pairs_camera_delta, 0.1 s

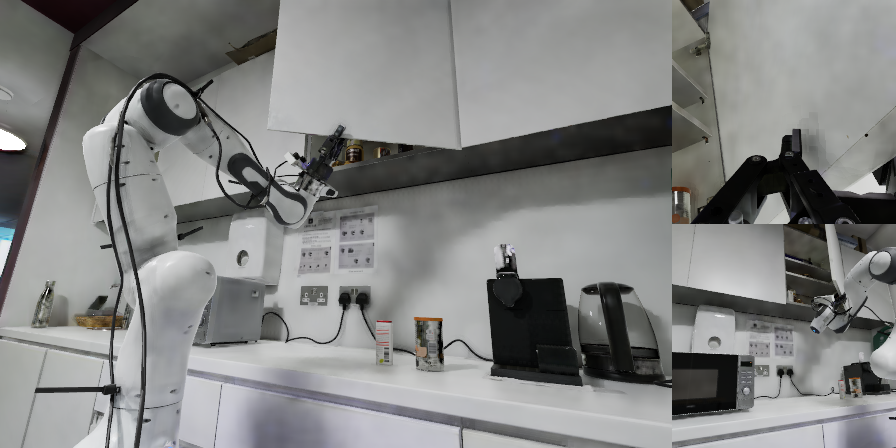R 23 -284 981, 52 -83 -18, -23 6 -97, 52. Camera 131, 4 -96 27

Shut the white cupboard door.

position x=-10 y=+12 z=+31 rotation rx=-2.6 ry=+3.8 rz=+1.1 grip=-7
